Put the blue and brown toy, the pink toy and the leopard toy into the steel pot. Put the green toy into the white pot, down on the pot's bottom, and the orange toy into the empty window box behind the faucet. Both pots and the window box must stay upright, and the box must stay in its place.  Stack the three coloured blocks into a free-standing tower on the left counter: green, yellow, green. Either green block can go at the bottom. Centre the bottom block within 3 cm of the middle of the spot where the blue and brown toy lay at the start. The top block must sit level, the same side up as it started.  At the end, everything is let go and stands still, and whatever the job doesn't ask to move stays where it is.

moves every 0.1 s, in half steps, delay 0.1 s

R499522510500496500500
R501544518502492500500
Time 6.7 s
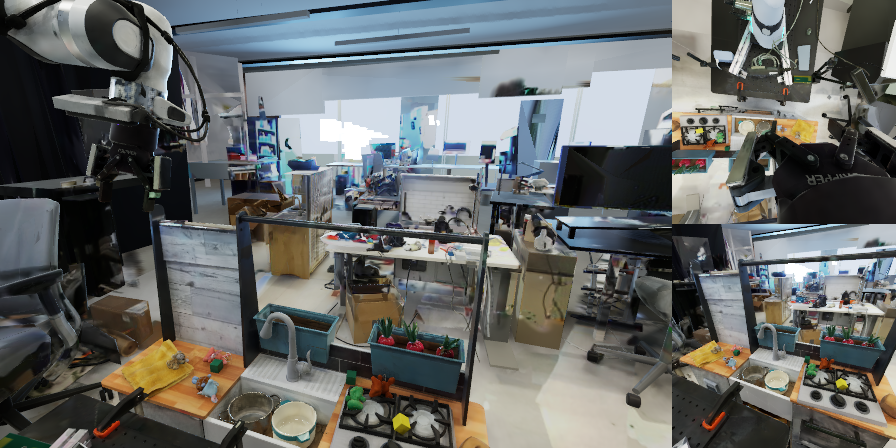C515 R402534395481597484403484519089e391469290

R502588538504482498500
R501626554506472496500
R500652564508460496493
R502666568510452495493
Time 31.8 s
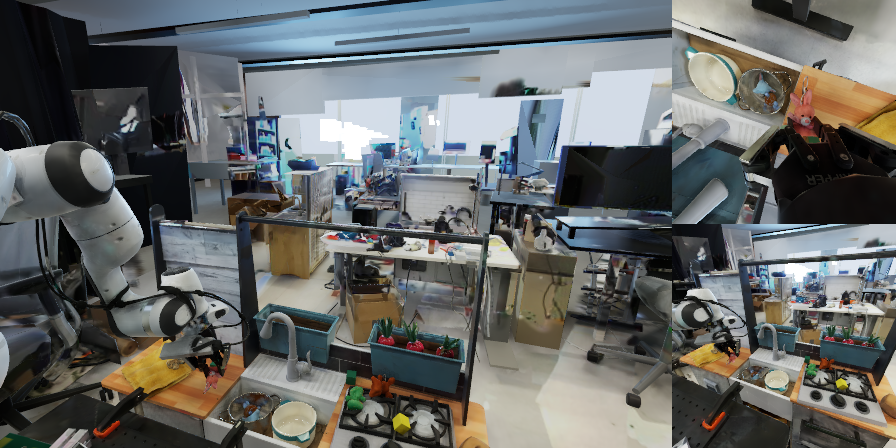C515 R414670449515599508401514506040e383518377

R626544505494598530490
R611574514496586528490
R597604521497574524490
R557622525497548518490
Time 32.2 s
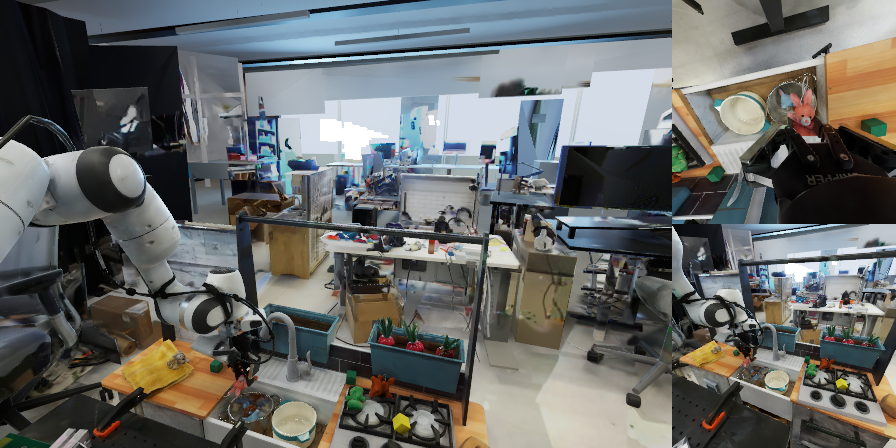C515 R436673446507600501415505552040e396522379

R520630529499526514490
R492616530499512510490
R478598531501504510490
R480572531502502508490
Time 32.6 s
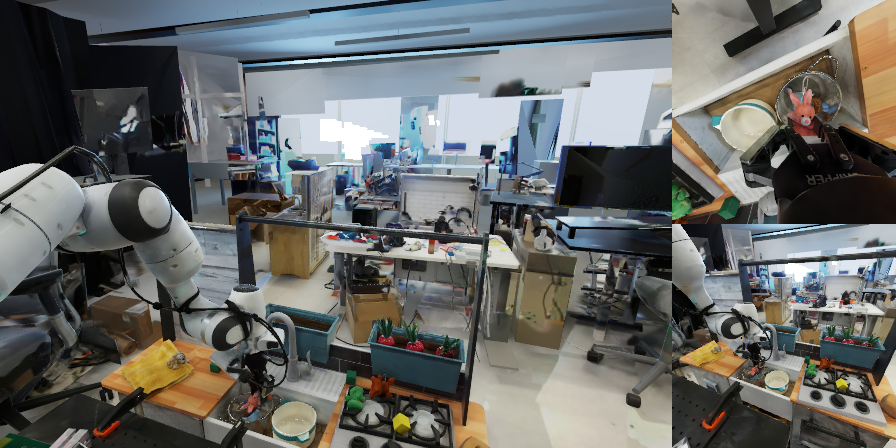C515 R444687445503600499424503564040e403534382

R484554529504502508490
R490538528504502508490
R491528524504502508490
R491524522502502508522
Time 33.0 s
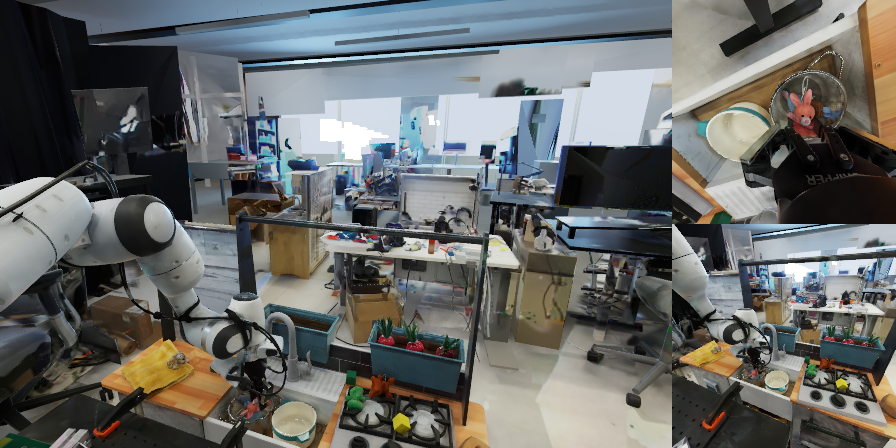C515 R443692446503600499424503565040e403540383

R489522519502502508522
R489522517502502508522
R487522513502502508515
R489520511502500508507
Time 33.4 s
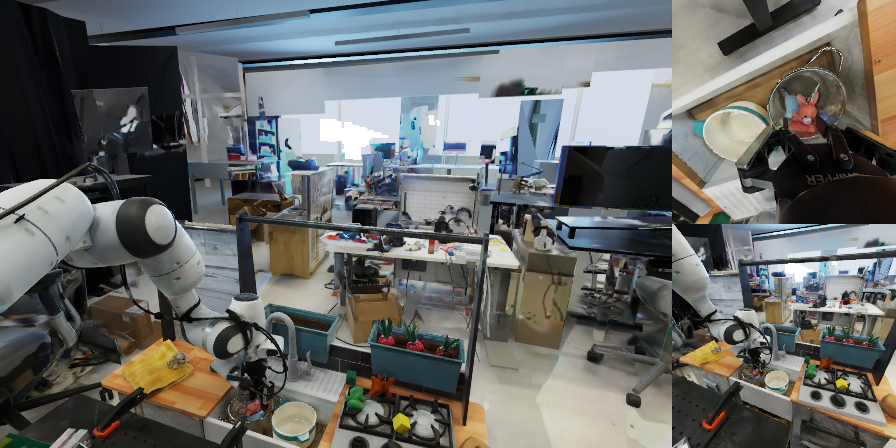C515 R442693448503600500424502565059e404541383

R493514510
R498506508
R500498506
R498496502
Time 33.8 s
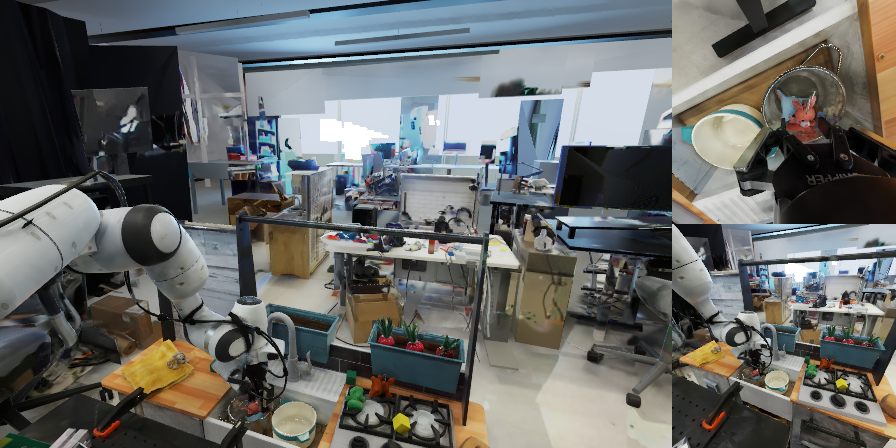C515 R442696449500600500425500566062e405543383

R498496500
R496496498
R498496496
R500496496
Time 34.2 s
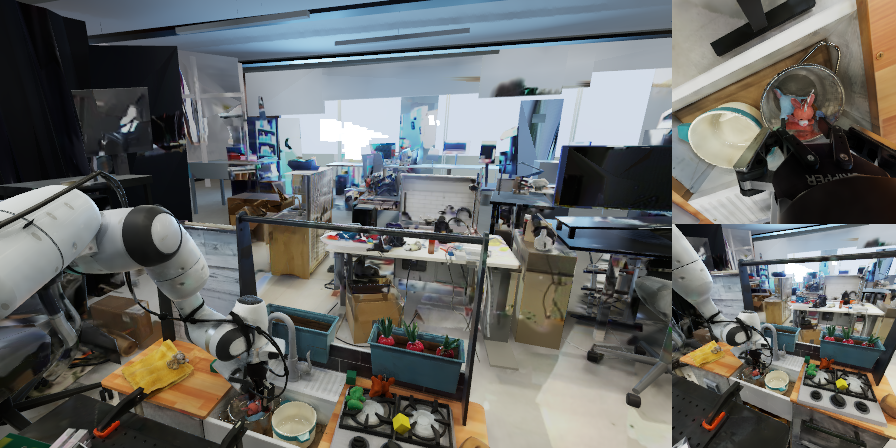C515 R441696450499600500424499565062e405544383

R500496496
R500496496
R500496496
R500496496
R500496496
R500496496
R500496496
R500496496
R500496496
R500496498
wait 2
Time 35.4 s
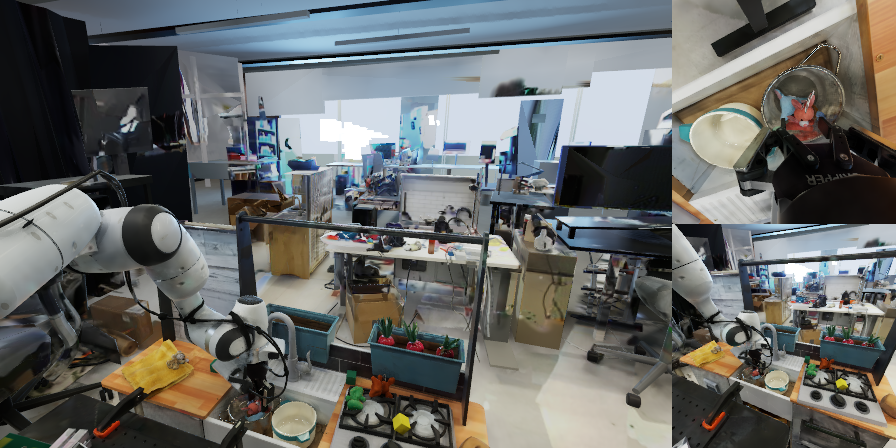C515 R441696449499600500424499565062e405543383

hold
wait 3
R498474500
R498446500
R468410500500502498500
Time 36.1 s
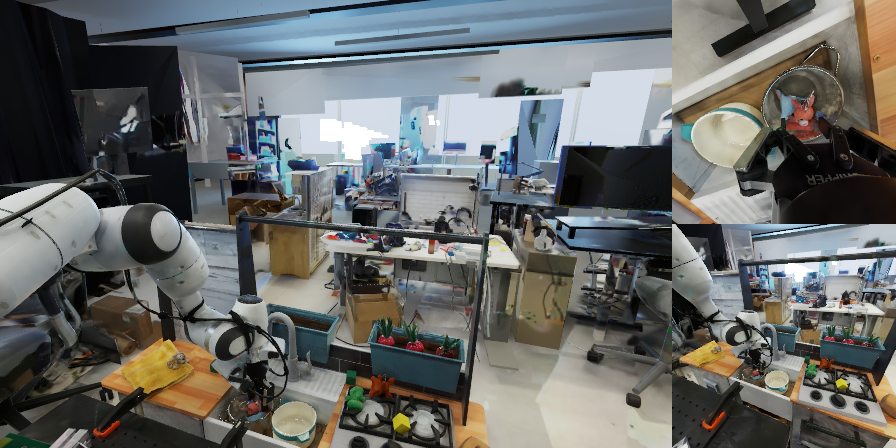C515 R441694449499600500424499565062e404540383

R440382497
R396374494498504500500
R366378491496506500500
R348392495496506500519
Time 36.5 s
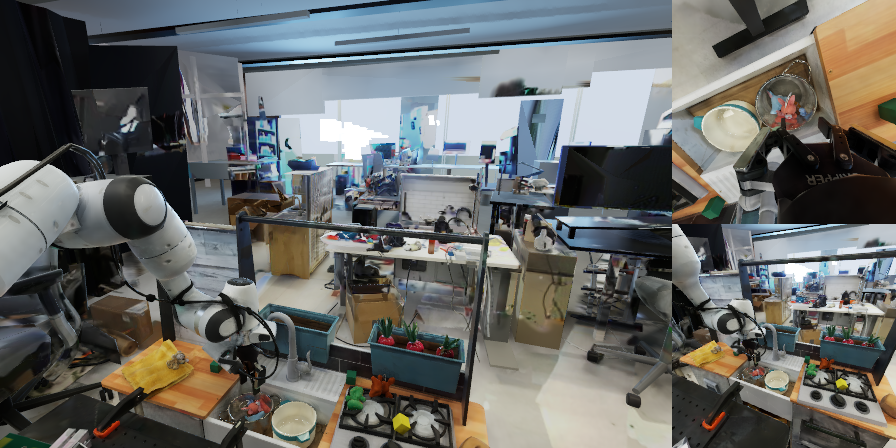C515 R430678452499600501423498564062e397528380

R344404503496506498519
R349418520496506498516
R356428536498506498507
R365438555498506496500
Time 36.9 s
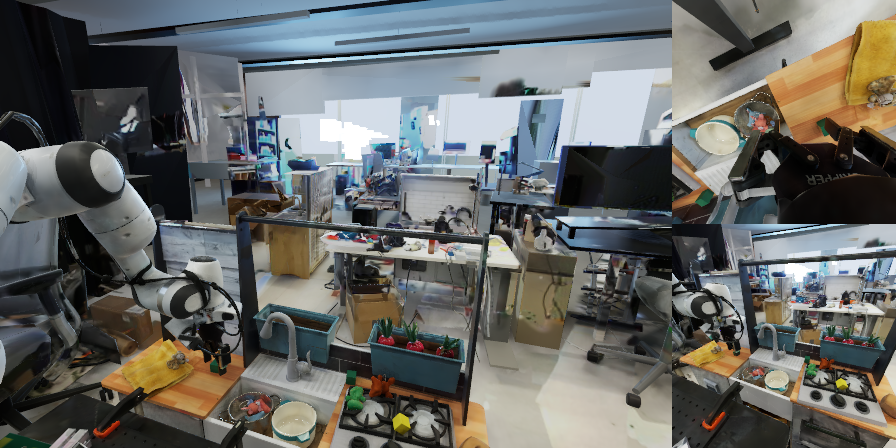C515 R407666454498600501424498565081e385517377

R372446571498506496500
R383454586498506494500
R390464596498504494500
R419478590498504494500
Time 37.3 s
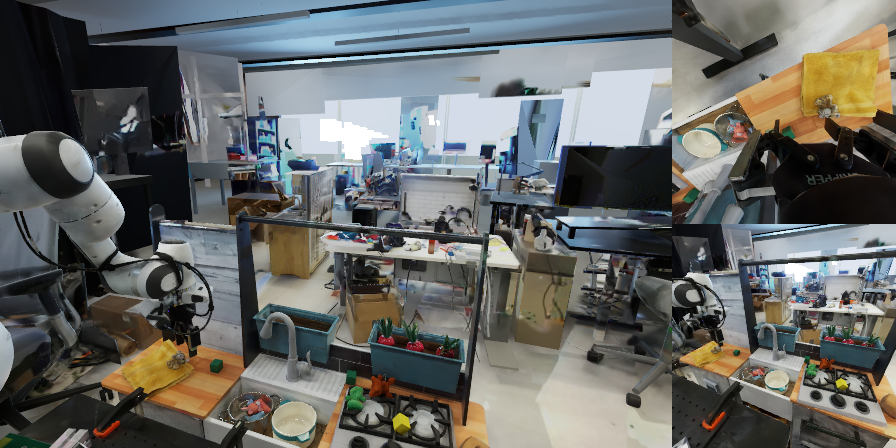C515 R382655463497600500424498565081e374515374

R443494581500504494500
R472510565500504492500
R489518551500504492500
R500520538498504492500
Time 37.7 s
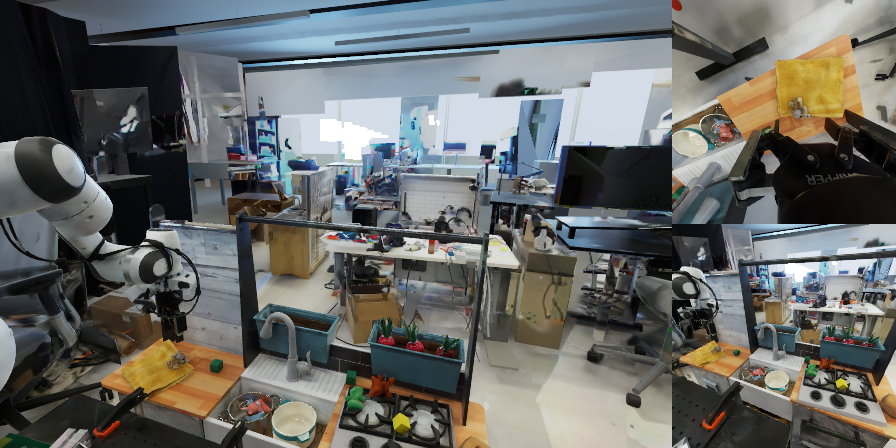C515 R373651470496600500424497565081e371517374

R504518530498502492500
R507516524500502492500
R509514523500502492500
R509514521500504492500
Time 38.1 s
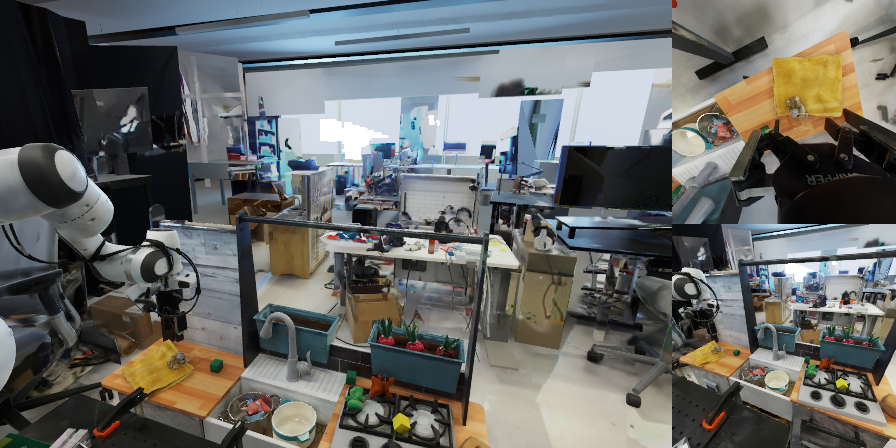C515 R372652472497600500424498565081e371519375

R507512520500504492500
R505512518500502494500
R501508516
R499504510
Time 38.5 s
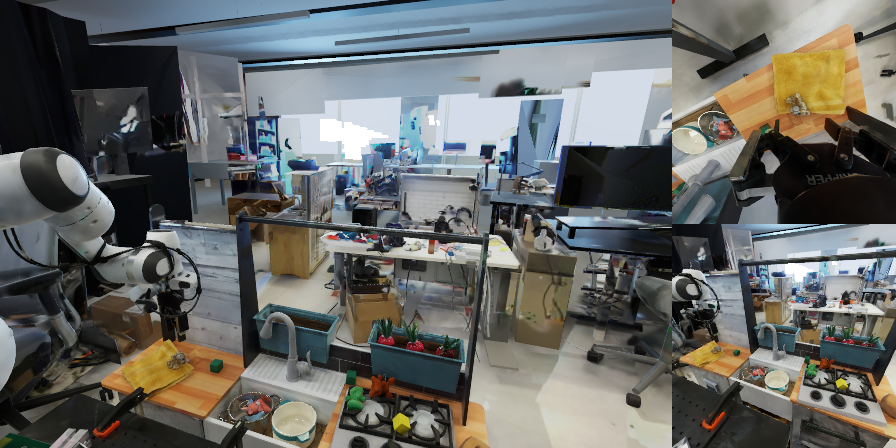C515 R373654473499600499425500566081e371521375

R500500506
hold
R500496498
R500496496
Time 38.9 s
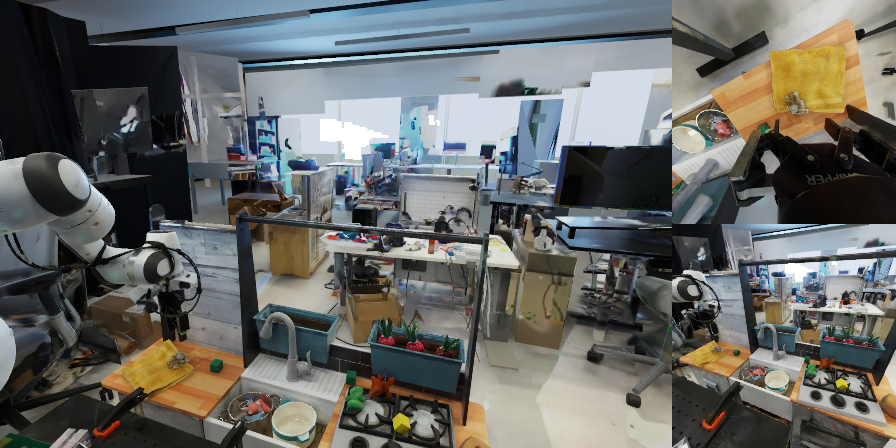C515 R373654475500600500425500566081e370523376

R500496496
R498496496
R498496496
R498496496
R498496496
R498496496
R498496496
R500496496
R500496496
R500498496
R500498496
R500500496
R500500496
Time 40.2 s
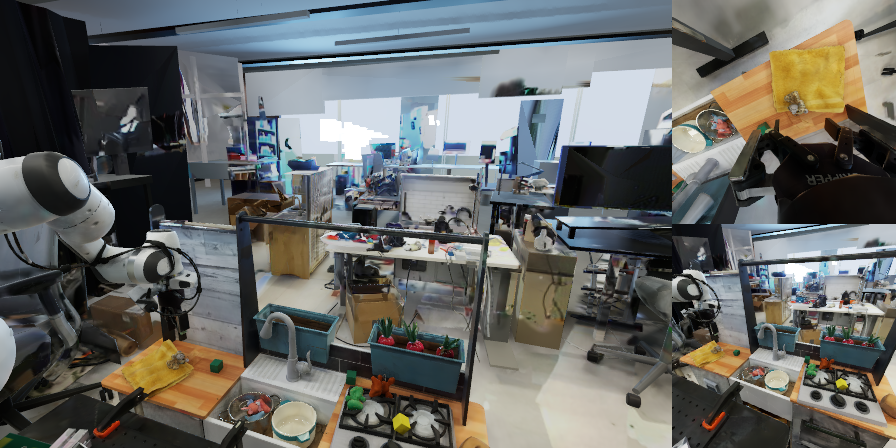C515 R373654475500600500425500566081e370523376

hold
hold
hold
hold
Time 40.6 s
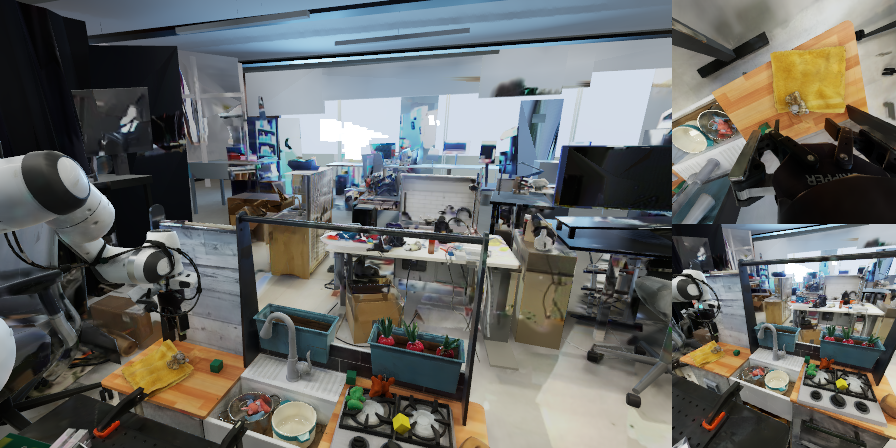C515 R374654474500600499425501567081e370523376

hold
R496530500500478500493
R492558498500456500493
R492590502502446502495
R497616514504446502500
R505614522506462502500
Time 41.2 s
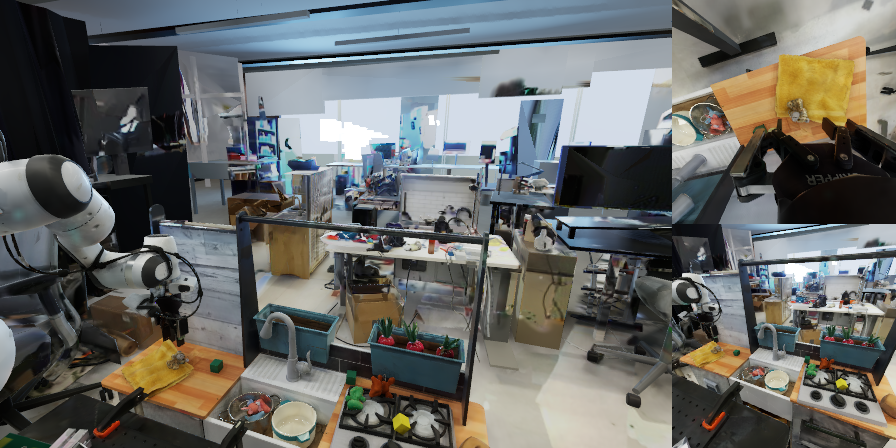C515 R371659471500600497414502552074e371525377

R506604530506478500500
R506580532508490500500
R502562530508494502500
R500542528508496502500
